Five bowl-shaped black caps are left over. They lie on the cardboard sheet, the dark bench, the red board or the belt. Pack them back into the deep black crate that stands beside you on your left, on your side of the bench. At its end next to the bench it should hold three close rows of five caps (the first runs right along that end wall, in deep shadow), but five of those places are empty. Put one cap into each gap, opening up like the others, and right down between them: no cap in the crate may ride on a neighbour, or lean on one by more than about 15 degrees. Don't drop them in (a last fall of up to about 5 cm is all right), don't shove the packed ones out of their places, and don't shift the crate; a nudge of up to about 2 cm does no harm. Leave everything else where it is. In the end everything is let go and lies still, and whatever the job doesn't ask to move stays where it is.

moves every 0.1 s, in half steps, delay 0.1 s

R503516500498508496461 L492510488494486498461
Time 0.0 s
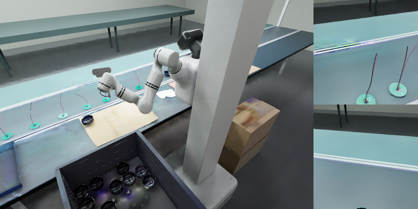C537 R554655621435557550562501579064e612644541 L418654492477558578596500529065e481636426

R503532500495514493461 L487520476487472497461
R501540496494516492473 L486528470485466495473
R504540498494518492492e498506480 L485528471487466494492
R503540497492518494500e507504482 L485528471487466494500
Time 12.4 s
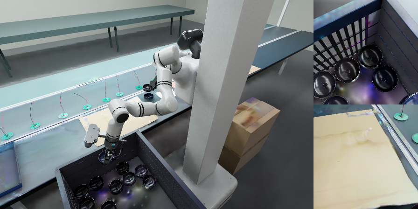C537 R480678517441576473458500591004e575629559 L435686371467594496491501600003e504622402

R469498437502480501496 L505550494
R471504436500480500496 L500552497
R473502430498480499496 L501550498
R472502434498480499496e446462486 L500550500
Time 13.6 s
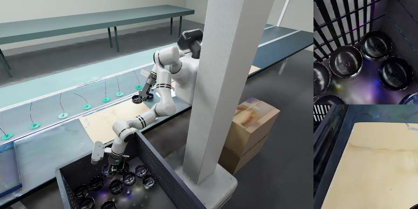C537 R466680488453577456431500573004e551613550 L435709370466594495489501599003e503629407

R494502479499496502496 L500512500
R496502483e485478495 L500512500
R496502486498496499496e483472496 L500512500
R491498492 L499510502
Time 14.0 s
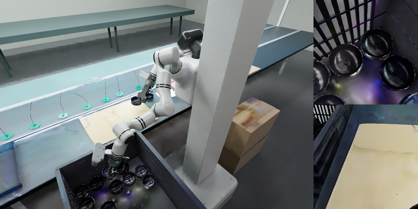C537 R466681485454576454429500570004e549611548 L435711370466594495489501599003e502629408

R492500491500498500496 L500510500
R496502486 L500508500
R499502492 L500504500
Re494488500
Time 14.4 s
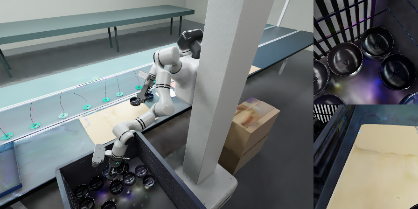C537 R465681484455576454428500570004e547609547 L435712370466594495489501599003e502629408

Re496488502
hold
hold
hold
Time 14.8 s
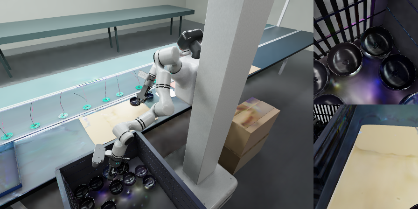C537 R464681483455576454428500570004e547608547 L435712370466594495489501599003e502629408

hold
hold
hold
hold
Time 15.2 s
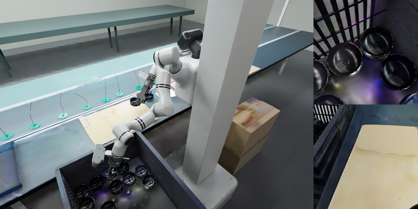C537 R465681483455576454428500570004e547609547 L435712370466594495490501599003e501630408

hold
R499508502 L489510519
R500518500 L476518537
R503524500 L476534540
R503522497 L488540524
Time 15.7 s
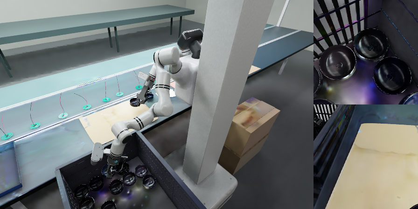C537 R464684484455576454428500570004e547609546 L431717375466594495490502599003e500631410

R501516498e494492495 L497538516
R501520498e494492495 L498530509
R496518502 L499526504
R500520500 L500520503
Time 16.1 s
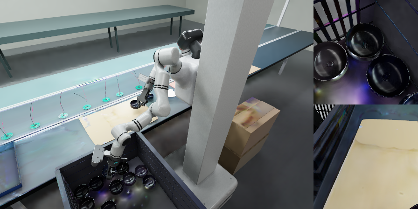C537 R464687484454576454429499570004e547610545 L431723376467594495490502599003e498633412

R503518497 L496514502
R501516498 L496512502
R501514498 L496510502
R500512497e494494495 L497510500
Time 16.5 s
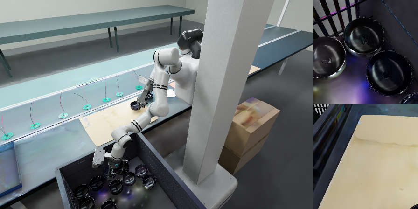C537 R465690483455576454428500570004e547611544 L431726377467594495490502599003e496633413

R500512500e492490494 L497510500
R497508500 L497508500
R499506502 L496502502
L497500500
